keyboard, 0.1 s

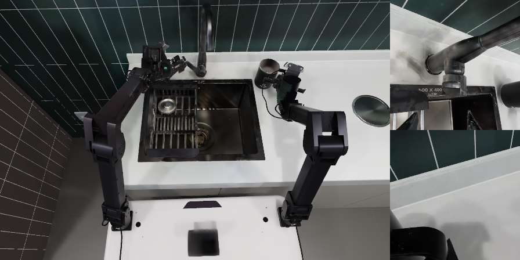R 383 787 679, 22 30 93, 95 14 -27, 5. L -56 719 665, 54 52 66, 74 -67 -8, 42. Camera 869, 0 89 47, 100 0 0

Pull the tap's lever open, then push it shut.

R> x5 L> x1
